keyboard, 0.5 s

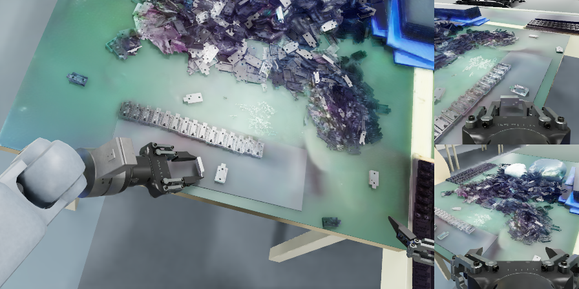R 517 696 194, -29 58 76, 93 0 36, 103. L 178 847 283, 82 51 25, 28 2 -96, 36. Camera 864, 23 90 36, 97 -25 0

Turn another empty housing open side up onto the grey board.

L> f5 k1 x36
